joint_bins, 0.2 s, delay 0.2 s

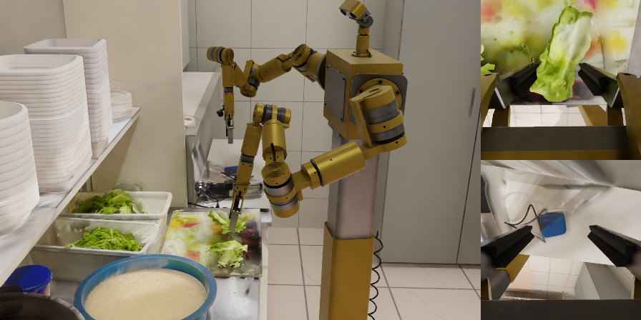R joints -54 34 89 -113 74 136 44, 364 -462 89, -1 1 -100, 0 -100 -1, 91. L joints 21 67 -21 -110 -62 108 -86, 418 249 45, 21 -3 -98, -12 -99 0, 69. Camera 556 1836 842, -10 -93 -34, -99 10 0

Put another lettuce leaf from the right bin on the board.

128 128 128 128 128 128 128 255 120 130 124 128 119 134 126 201
